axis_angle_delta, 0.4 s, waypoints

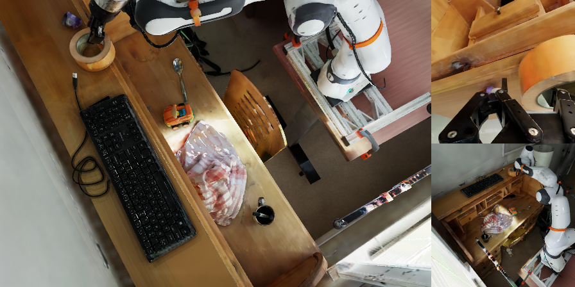R 785 -363 452, 49 -22 -84, 40 92 0, 52. Camera 759 337 1335, -15 -25 -96, -88 47 1

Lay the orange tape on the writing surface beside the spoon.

position: 0.2 0.2 0.1; rotation: -0.29 -0.55 0.78 2.0; gripper: 0.0
